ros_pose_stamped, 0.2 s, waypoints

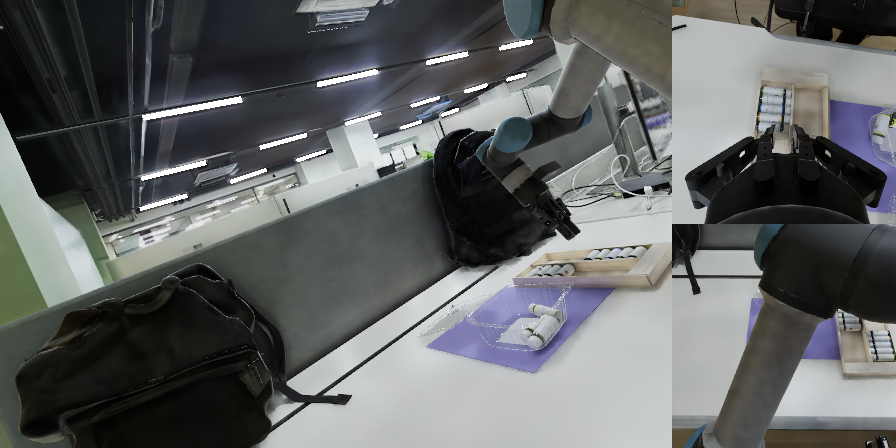R 547 -303 104, -44 2 -90, -9 99 6, 28. Camera 71 598 381, 86 -51 -5, -49 -79 -37
pose: {position: {x: 0.5468, y: -0.3031, z: 0.1044}, orientation: {x: 0.052, y: -0.972, z: -0.020, w: 0.227}}
gripper: {position: 0.0284}

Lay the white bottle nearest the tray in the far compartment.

pose: {position: {x: 0.5475, y: -0.3023, z: 0.1091}, orientation: {x: 0.048, y: -0.973, z: -0.017, w: 0.225}}
